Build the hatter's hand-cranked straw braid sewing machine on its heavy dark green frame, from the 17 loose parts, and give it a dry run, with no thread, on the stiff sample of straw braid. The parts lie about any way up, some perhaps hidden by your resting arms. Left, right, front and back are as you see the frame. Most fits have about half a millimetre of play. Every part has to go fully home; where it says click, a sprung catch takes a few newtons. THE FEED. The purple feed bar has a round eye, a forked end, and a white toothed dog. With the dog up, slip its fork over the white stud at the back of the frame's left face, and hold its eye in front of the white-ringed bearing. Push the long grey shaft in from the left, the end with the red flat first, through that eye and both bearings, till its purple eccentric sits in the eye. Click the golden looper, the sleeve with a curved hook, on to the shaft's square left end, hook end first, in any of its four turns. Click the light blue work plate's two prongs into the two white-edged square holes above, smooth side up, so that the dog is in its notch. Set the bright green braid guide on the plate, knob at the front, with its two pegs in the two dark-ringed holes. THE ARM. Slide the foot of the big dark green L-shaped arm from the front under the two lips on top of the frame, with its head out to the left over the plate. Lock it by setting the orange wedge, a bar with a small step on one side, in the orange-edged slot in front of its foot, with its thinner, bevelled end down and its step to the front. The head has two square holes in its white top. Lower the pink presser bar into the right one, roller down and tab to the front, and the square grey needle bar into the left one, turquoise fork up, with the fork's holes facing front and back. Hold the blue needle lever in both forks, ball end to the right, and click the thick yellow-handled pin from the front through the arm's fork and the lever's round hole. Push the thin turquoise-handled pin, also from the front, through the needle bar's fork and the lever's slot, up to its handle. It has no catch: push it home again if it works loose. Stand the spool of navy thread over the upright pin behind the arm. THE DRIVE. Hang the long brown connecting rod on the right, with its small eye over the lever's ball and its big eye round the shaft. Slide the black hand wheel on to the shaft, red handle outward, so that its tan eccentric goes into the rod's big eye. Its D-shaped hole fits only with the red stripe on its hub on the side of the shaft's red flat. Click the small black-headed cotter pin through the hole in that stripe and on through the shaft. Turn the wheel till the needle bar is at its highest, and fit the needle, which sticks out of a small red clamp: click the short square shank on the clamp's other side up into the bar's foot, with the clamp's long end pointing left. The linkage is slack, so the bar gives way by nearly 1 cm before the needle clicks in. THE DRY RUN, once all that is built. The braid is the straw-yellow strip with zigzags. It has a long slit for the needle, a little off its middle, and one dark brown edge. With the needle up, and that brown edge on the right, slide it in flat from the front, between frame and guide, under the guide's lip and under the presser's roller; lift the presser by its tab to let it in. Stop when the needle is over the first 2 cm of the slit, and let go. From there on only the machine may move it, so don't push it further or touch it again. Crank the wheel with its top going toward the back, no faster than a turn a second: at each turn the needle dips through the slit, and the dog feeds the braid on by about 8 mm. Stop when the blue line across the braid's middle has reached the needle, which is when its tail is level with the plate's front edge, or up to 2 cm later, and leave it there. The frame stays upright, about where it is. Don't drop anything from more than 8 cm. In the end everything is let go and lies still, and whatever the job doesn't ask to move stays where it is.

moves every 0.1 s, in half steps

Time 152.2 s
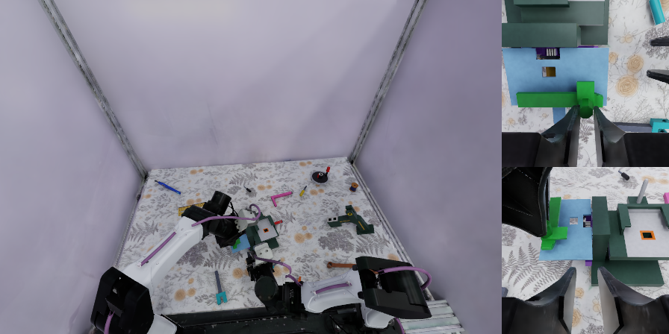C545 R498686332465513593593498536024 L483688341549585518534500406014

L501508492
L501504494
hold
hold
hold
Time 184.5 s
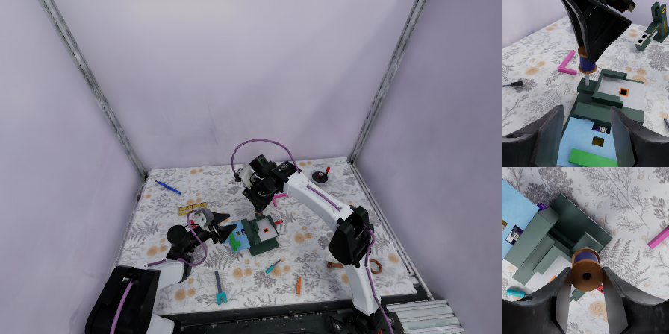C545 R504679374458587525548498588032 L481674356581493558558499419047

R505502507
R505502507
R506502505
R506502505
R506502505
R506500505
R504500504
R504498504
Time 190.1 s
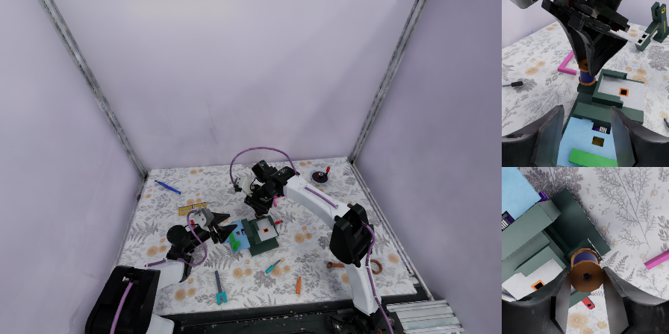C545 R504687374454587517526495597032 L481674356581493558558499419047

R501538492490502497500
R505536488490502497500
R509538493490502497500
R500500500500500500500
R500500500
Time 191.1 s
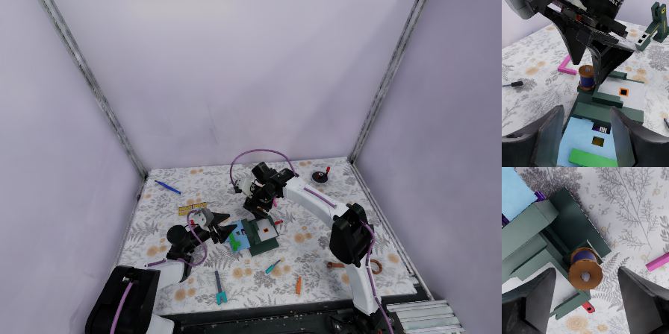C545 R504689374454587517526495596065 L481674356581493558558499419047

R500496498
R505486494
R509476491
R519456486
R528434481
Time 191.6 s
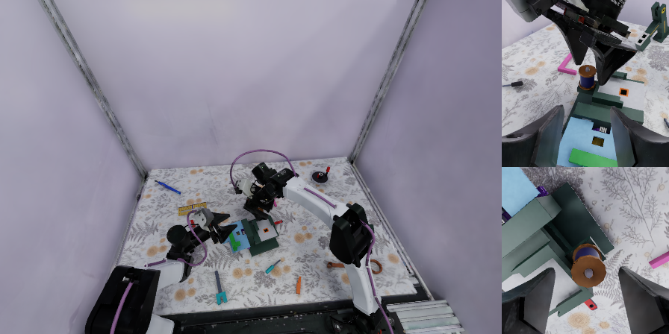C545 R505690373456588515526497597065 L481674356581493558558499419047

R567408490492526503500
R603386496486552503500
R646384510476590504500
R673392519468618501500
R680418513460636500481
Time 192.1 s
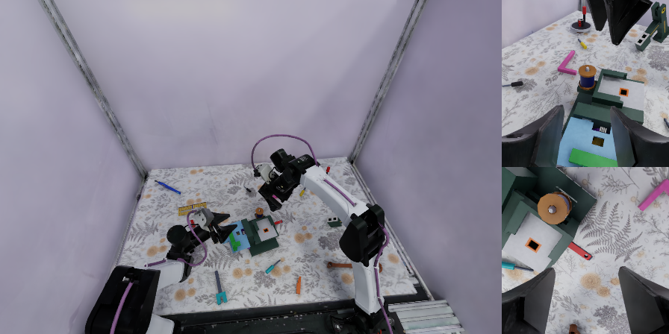C545 R525677376462590520560507580063 L481674356581493558558499419047

R673440502456644500481
R662456489456646502485
R654460483458648502500
R651458480466650503500
R649456478470652501500
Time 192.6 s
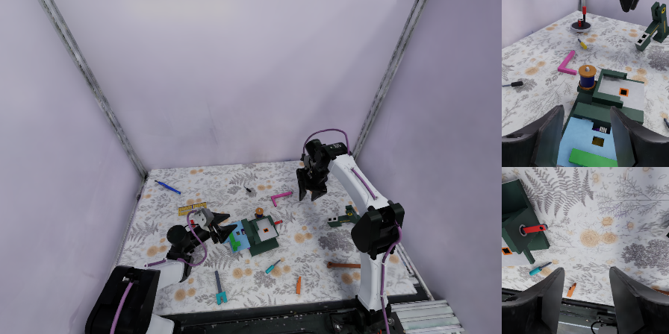C545 R554675379482597519598518503047 L481674356581493558558499419047

R647458474476652500500
R646464470476652500500
R644476464476654498500
R643490455476654496500
R644504447476656494500
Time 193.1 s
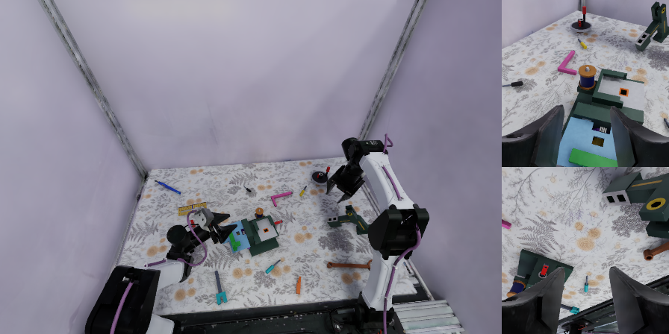C545 R581673377498599513562512423047 L481674356581493558558499419047

R644510441479654492500
R642524439483650488500
R639536437485644487500
R603556448489606487500
R569566466497572488500
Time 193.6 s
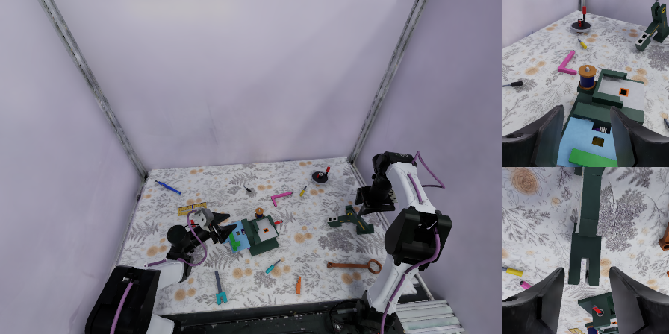C545 R604683367506600496487497401047 L481674356581493558558499419047

R540556486503538490500
R524540496507520491500
R520512502509512491500
R518496500507508491500
R517486494505508492500
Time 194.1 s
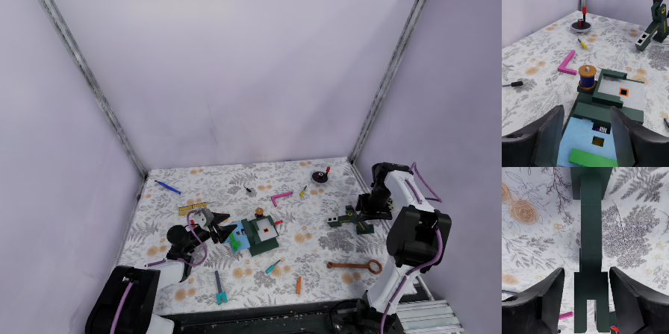C545 R607692368508600497478498402047 L481674356581493558558499419047

R513482487503508492500
R513482485501506494500
R512482483501506494500
R511486485501506494500
R509492485498504496500
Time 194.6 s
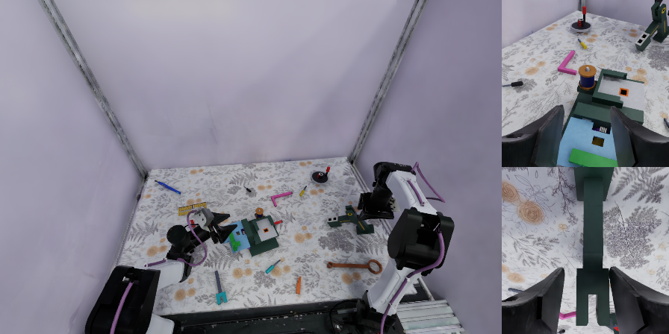C545 R608689368510599499476502403047 L481674356581493558558499419047

R505500486
R501504490
R497506492
R496504496
R496504498
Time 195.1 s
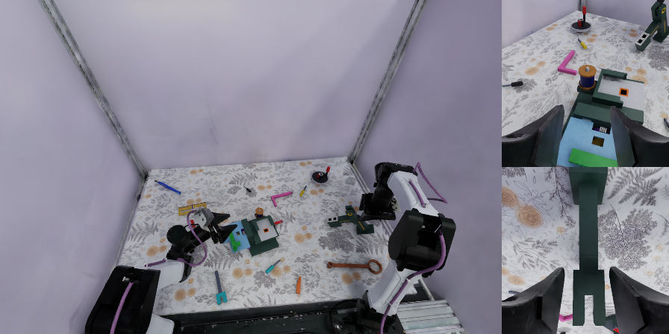C545 R608689366511599498475501403047 L481674356581493558558499419047

R498504500
R498504500
R498504502
R498504502
R498504502
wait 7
R502524500
R504540498
R504544500
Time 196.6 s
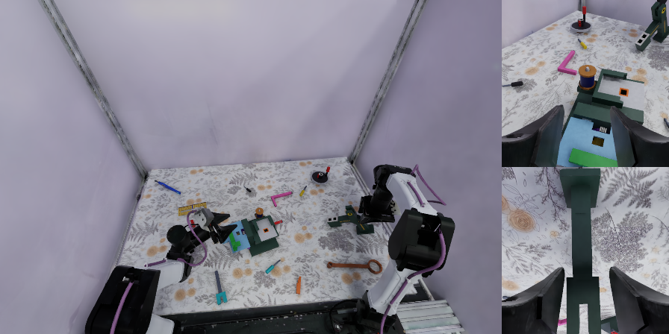C545 R608693364510599495475498403047 L481674356581493558558499419047

R507540509
R511532515506500501500
R511530515506500501500
R511526513
R509524511
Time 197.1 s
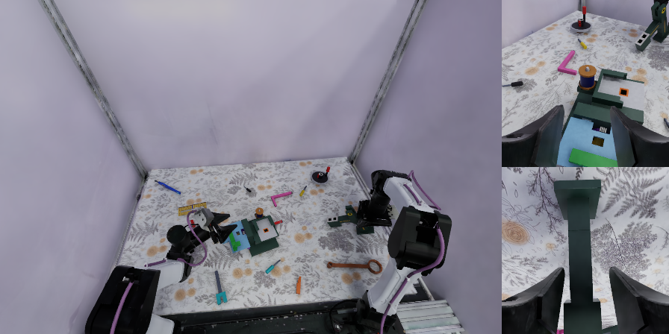C545 R608699365510599494475497403047 L481674356581493558558499419047

R507516511506498501500
R507516509506498501500
R509516509
R509518509
R507514509
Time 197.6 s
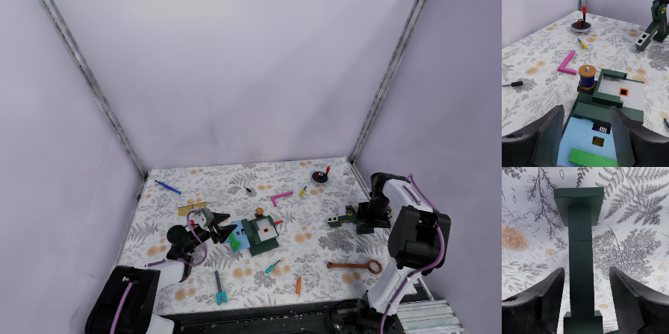C545 R609702365510599495475498403047 L481674356581493558558499419047

R505508509
R505504509
R505502509
R505502507
R503502506
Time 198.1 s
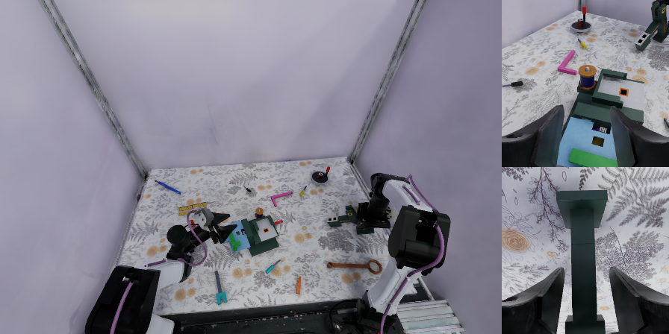C545 R609702365511599496475499403047 L481674356581493558558499419047

R504502504
hold
hold
hold
hold
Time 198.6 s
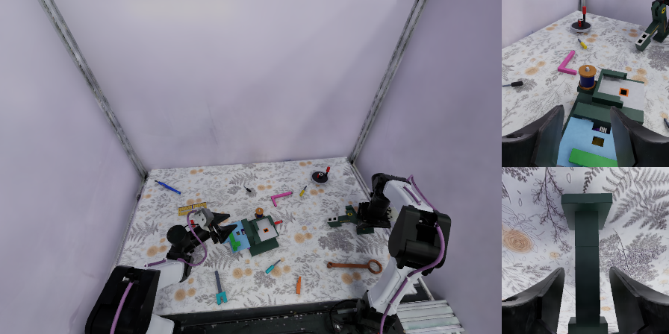C545 R610703366510599497476500403047 L481674356581493558558499419047

R498500500500500500460
R498500500500500500460
R500498500500500500466
R500498500500500500481
R500498500500500500481
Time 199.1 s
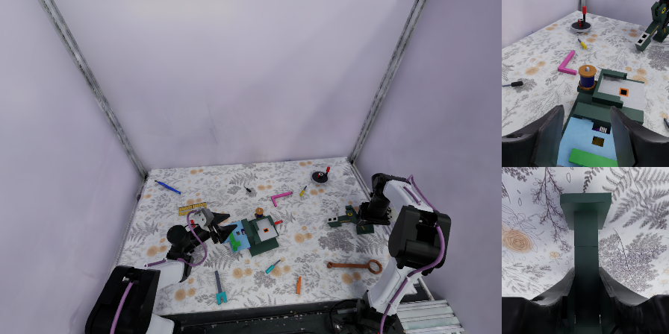C545 R610703366510599497476500403020 L481674356581493558558499419047

R500498500500500500481
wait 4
R498488498 L494486503500500502500
R498478498 L487474507
R496454500 L472444503497500508500
R492430501 L462412500499500510500
R452400518505494507490 L464400474495500514500
R411386532511486515490 L473416449488502517500
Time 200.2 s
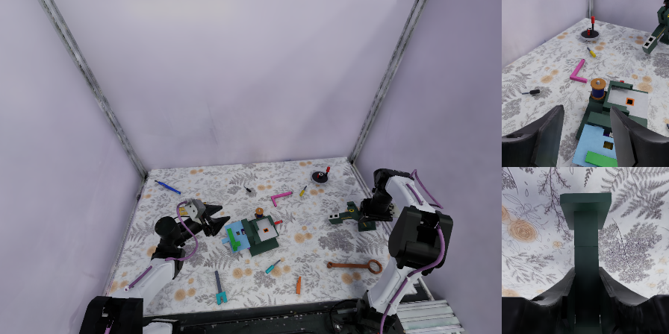C545 R608695367509600498477500403020 L475660356580494560560503420047

R361392529512478523490 L496470413476504520500
R325402523511474531490 L512512395470504521500
R311418506507474537490 L524554398468504521500
R309422498506476539490 L531574409472502519500
R310428486504476541490 L522586440474498516500
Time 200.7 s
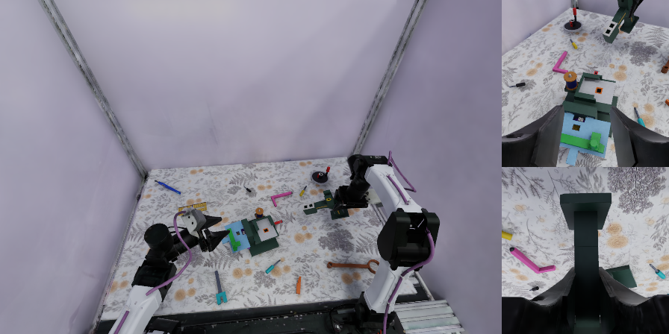C545 R578682371493600503497503400020 L478655338582505557557504418047

R311432478504476541490 L512588463477496514500
R311434464502476542490 L501564486483494510500
R312436454500476542490 L498540496489494507500
R315436440498474544490 L498524498494496503500
R316436430496474544490 L500518496
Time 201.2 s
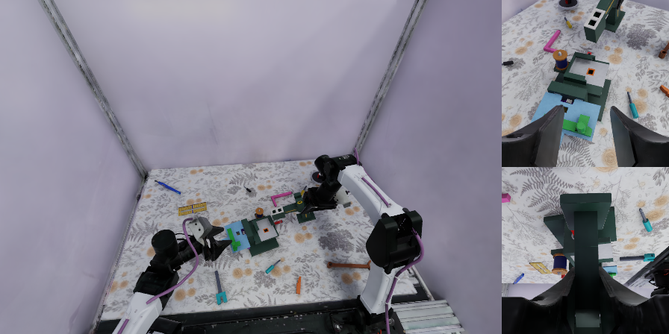C545 R544677363473596496517501401020 L479662335580512558559500419047

R323444421494474546490 L500516496
R329450415492474545490 L501516494
R354474430492478541490 L503514494
R379496444492482537490 L502508496
R420508472495490528490 L502504498
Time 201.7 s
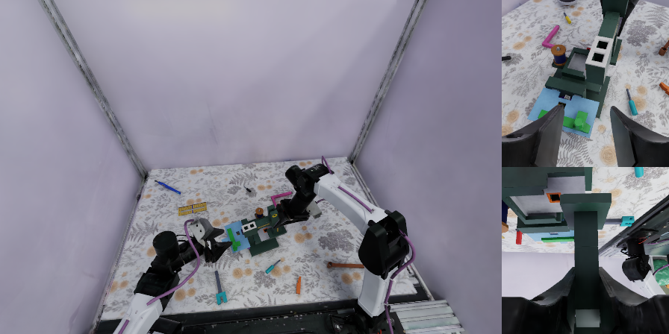C545 R518676349459590483535498406020 L479664335580514558559499419047

R446510495500496522490
R467498509502500516490
R473494507501502514490
R478490504499502512490
R480490500497502512490
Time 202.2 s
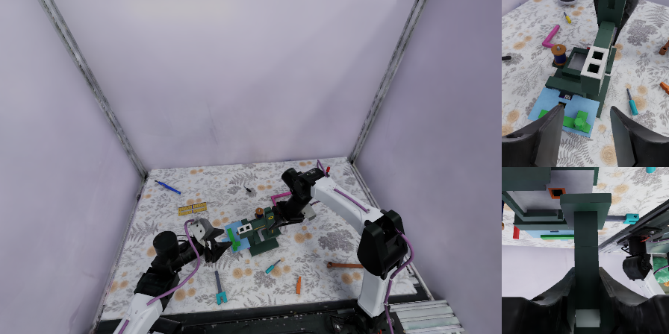C545 R515678349456588484536501407020 L479664335580514559559499419047

R482490496497502510490
R482490496495502510490
R484490496497500508490
R488492499497500506490
R494494499
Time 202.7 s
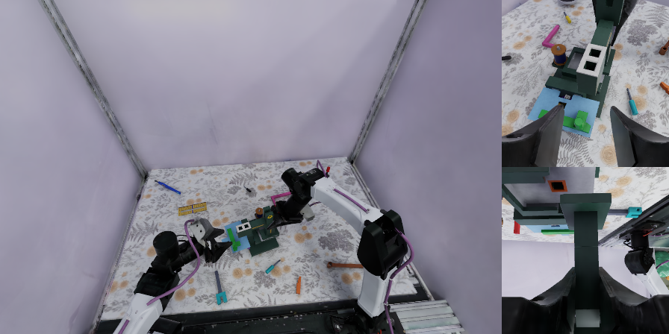C545 R514677349452586483535500406020 L479664335580514559559499419047

R496496500
R498496502
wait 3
R500496502
R500496502
R500508502
R500518502
R502520500
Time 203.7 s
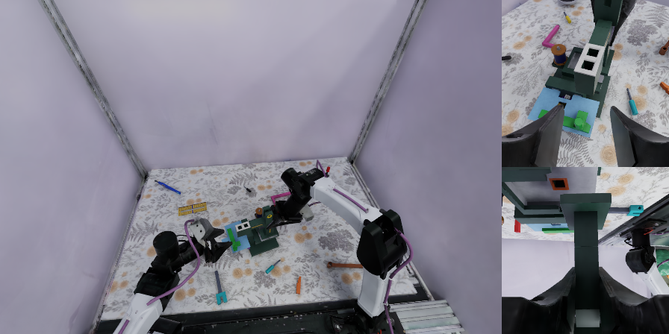C545 R513677350451586483535501406020 L479664335580514559559499419047

R502528500
R506534497
R506536497
R506536497
R506536497
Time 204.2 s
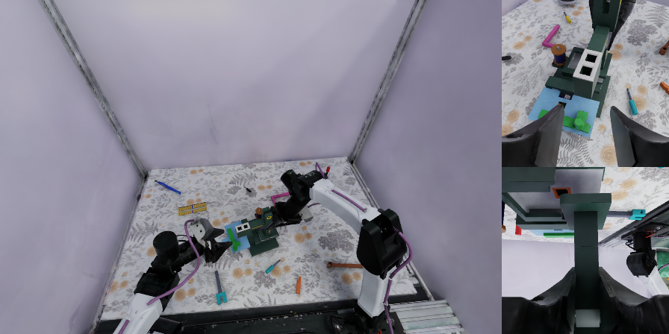C545 R513680350451586483535502406020 L479664335580514559559499419047

R506534497
R506528501
R504522504
R504518502
R504514500
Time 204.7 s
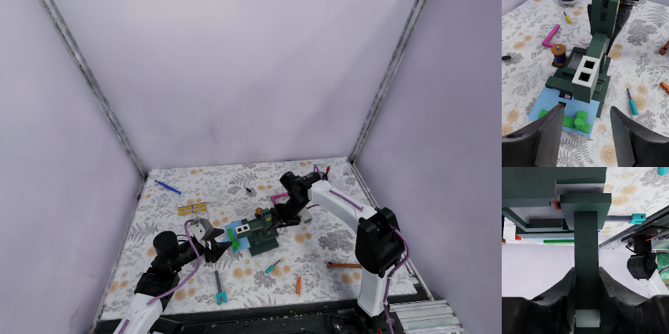C545 R513683350451586482535500406020 L479664335580514559559499419047

R504510500
R506508501
R506508501
R504508498
R504508496
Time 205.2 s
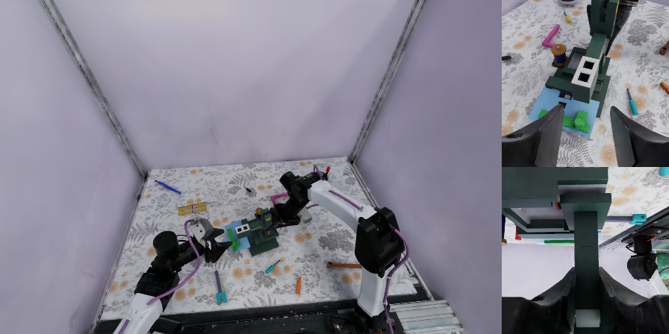C545 R512683351451586483535501406020 L479664335580514559559499419047

R504506496
R504506496
R504504496
R504502498
hold
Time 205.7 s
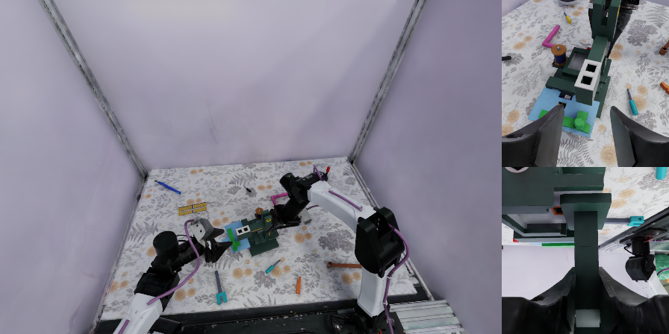C545 R513684350452586482535500406020 L479664335580514559559499419047

hold
hold
R502498504
R503498506
R503498506
R503498506
R502498504
hold
R500498504
R500498504
R500498504
R500498504
R498498504
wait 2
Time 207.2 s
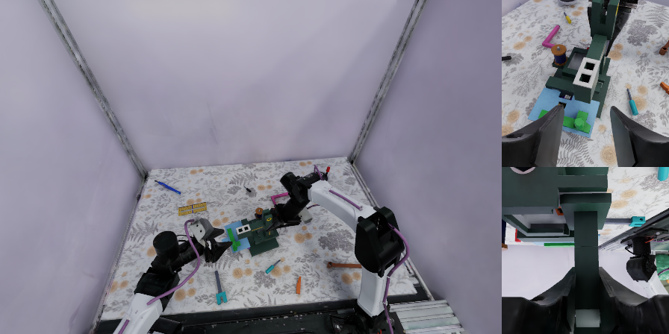C545 R513684351452586483535501406020 L479664335580514559559499419047

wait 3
R498500504
R497500510
R495502514
R497502514
R499502510
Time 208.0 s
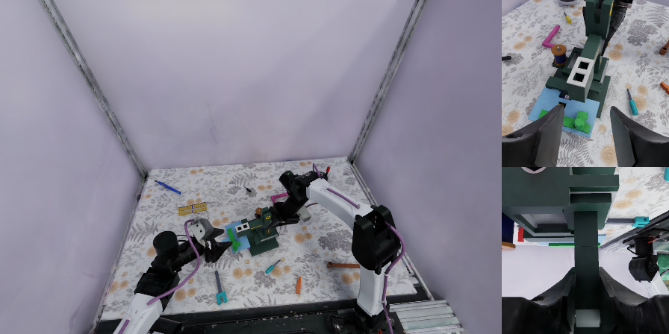C545 R512684353452586483535501406020 L479664335580514559559499419047

R499500506
hold
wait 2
R498498504
R497496510502500500490
R494496516
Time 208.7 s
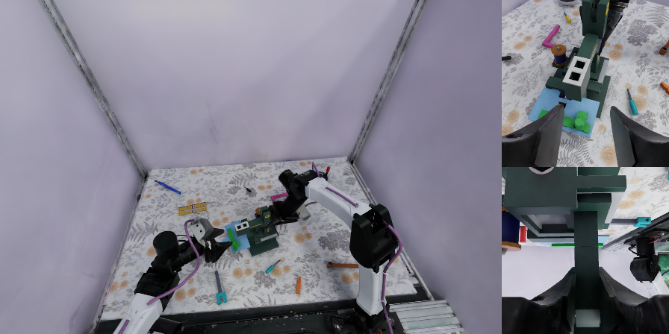C545 R512684354452586483535501406020 L479664335580514559559499419047

R494494518504502502490
R494494518
R494494518
R492492521
R494494518
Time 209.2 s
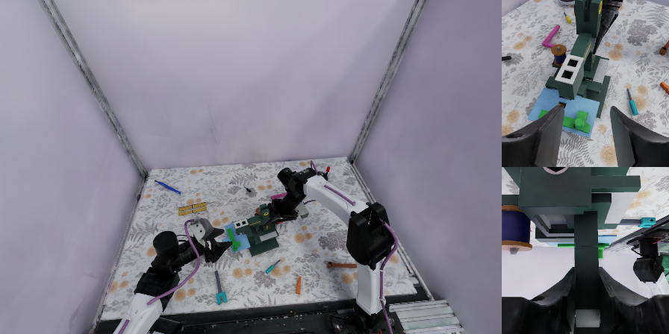C545 R511684357452586483535501406020 L479664335580514559559499419047

R494494518
R494492516
R494492516
R494492518
R494492518
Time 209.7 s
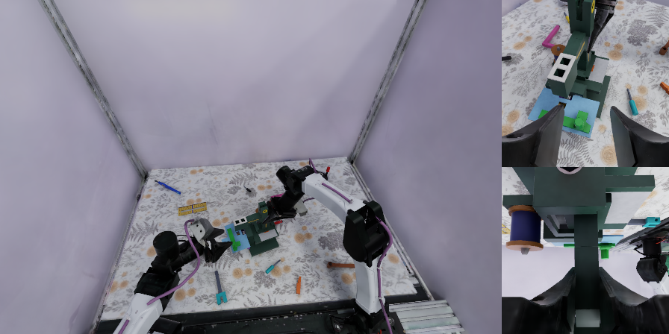C545 R510684359452586483535501406020 L479664335580514559559499419047

R494492516
R494492518
R492492517
R494492516
R494490516506500505490
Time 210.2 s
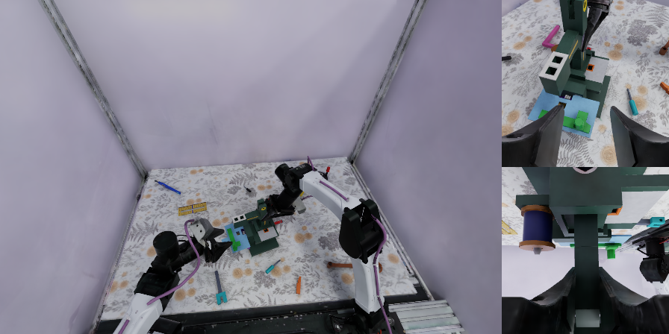C545 R509684362452586483535501406020 L479664335580514559559499419047

R494490516508500505490
R492488519509500507490
R490486523511502507490
R489484529513502507490
R487482533515502509490
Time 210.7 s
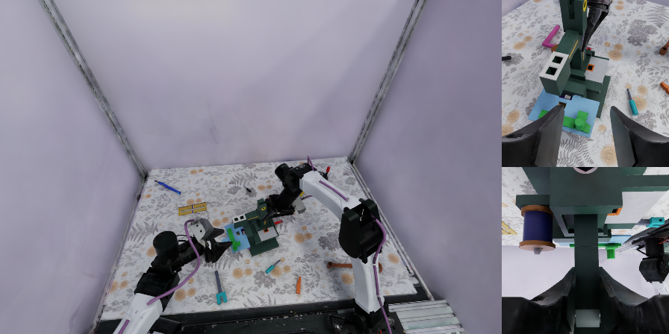C545 R509684362452586483535500406020 L479664335580514559559499419047

R484480537517502510490
R484480541519502512490
R482478546521502512490
R481476550525502514490
R479474554527504515490
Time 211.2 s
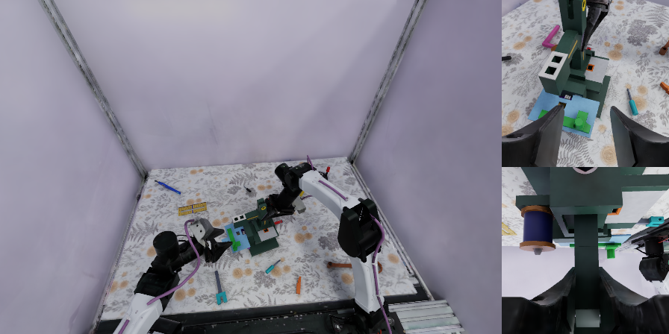C545 R509684362453586482535500406020 L479664335580514559559499419047

R478472558529504517490
R476470564531504517490
R473468568533504517490
R473464572534504519490
R500500500500500500490
hold
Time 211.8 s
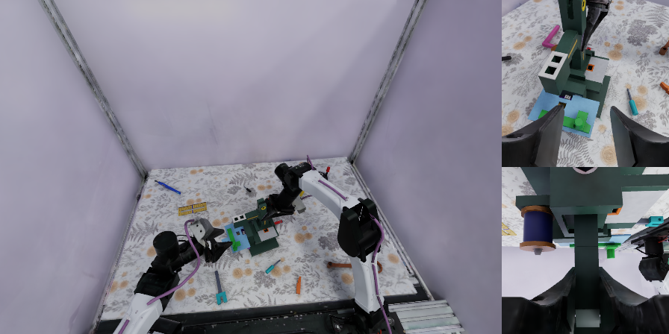C545 R509684362453586481535499406020 L479664335580514559559499419047

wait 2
R500500502502500500535
R500500502502500500535
R500500502502500500532
hold
R506492503
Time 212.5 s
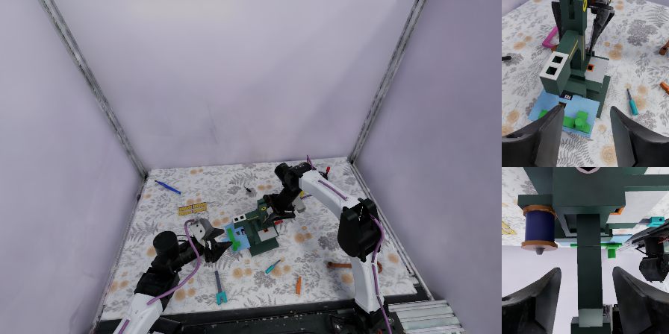C545 R509684362452586482535500406054 L479664335580514559559499419047

R510484503
R516474504
R522468502
R527468495494500495500
R529466491492500495500
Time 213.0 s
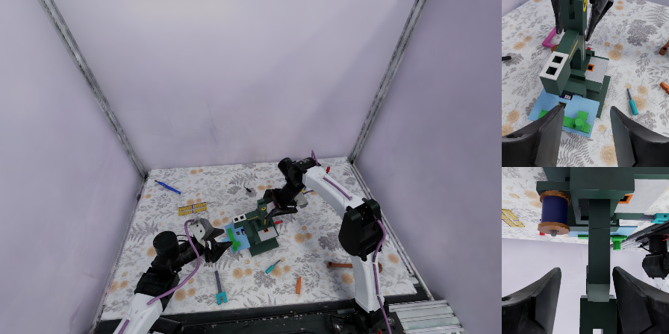C545 R511678366451586486534504406054 L479664335580514558559499419047

R529468489492498495500
R531472487490498495500
R534478481491496493500
R536482477491496493500
R544484460491492489500
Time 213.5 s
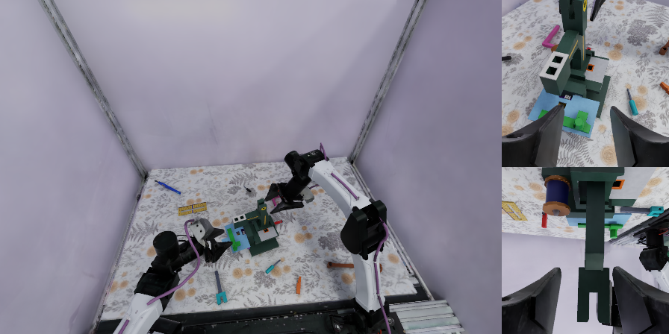C545 R516672366451586486535504406054 L479664335580514558559499419047

R553480445495488487500
R560476395502476478500
R567472348509464471500
R565476303516450463486
R556484288522442458486
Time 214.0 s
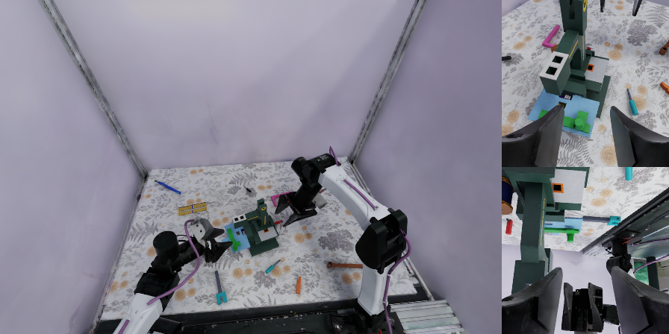C545 R525668347464592483549503413046 L479664335580514558559499419047

R554508288528434454489
R565528299531432451500
R588546319541430448500
R602552337551426449500
R590570378565420452500
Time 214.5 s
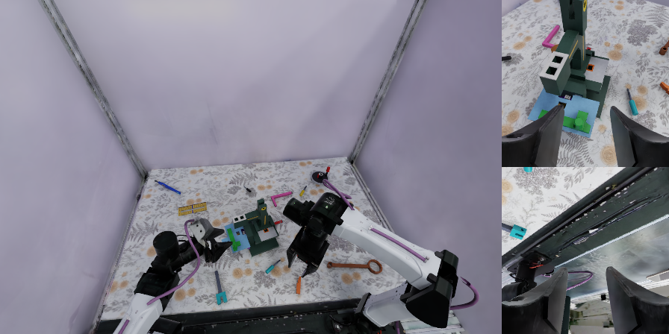C545 R535671306492599493584503447040 L479664335580514558559499419047

R568584422574418459500
R527618491563440470500
R492646541550462479500
R483644569535484489500
R484632567526492496500
